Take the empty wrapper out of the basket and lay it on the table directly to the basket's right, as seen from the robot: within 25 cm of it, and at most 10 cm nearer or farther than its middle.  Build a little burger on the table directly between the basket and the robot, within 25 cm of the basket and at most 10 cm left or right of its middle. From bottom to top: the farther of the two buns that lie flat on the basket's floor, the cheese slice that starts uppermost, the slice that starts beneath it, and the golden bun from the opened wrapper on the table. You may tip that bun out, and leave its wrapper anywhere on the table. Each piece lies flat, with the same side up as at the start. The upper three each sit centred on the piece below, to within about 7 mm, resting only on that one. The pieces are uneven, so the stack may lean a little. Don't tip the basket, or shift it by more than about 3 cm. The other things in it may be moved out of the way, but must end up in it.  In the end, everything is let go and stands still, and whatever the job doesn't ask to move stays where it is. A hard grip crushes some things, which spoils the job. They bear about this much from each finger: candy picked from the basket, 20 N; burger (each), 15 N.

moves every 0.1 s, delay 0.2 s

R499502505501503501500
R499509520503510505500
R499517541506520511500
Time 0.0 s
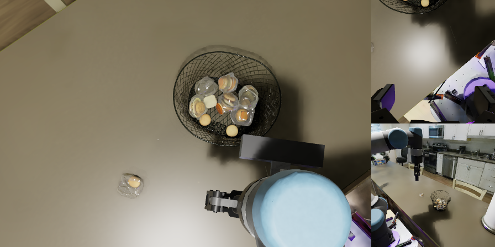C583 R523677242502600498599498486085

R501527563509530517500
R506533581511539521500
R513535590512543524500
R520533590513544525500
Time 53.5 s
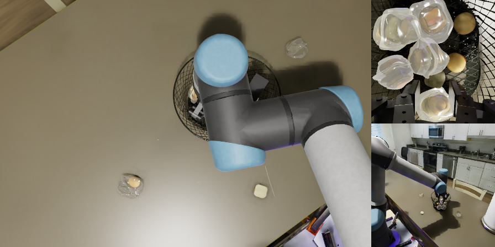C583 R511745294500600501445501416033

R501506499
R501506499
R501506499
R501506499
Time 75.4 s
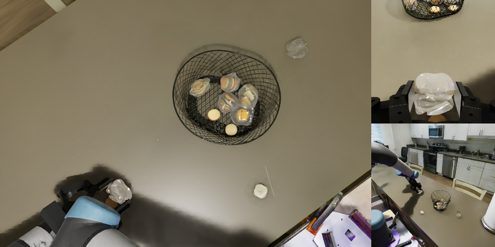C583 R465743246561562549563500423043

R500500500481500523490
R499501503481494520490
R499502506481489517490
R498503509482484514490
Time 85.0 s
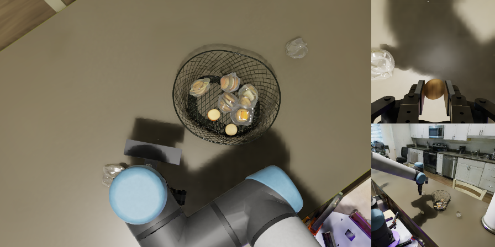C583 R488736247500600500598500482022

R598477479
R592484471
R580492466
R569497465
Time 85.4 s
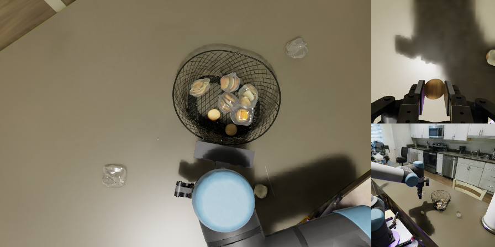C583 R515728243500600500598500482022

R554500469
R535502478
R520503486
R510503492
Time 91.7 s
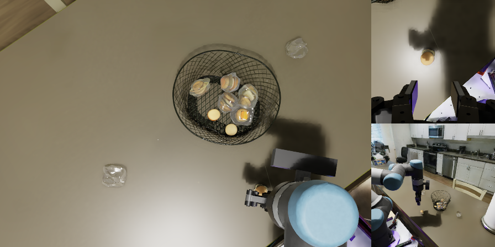C583 R538720241500600501598500482038

hold
hold
hold
hold
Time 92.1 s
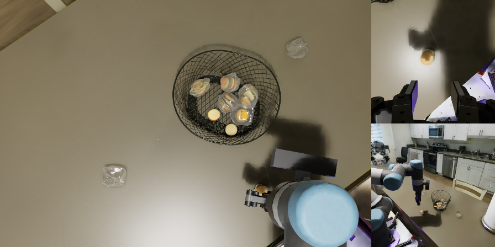C583 R538720241500600500598500482038

done
